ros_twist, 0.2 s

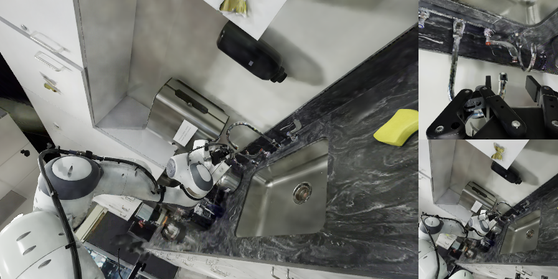R 670 301 241, 74 27 -62, -37 93 -3, 55. Camera 125 -447 484, 60 79 -13, 36 -41 -84

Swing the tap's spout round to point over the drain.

twist: {linear: {x: 0.098, y: 0.049, z: -0.073}, angular: {x: 0.04, y: -0.15, z: 0.01}}
gripper: {position: 0.055}
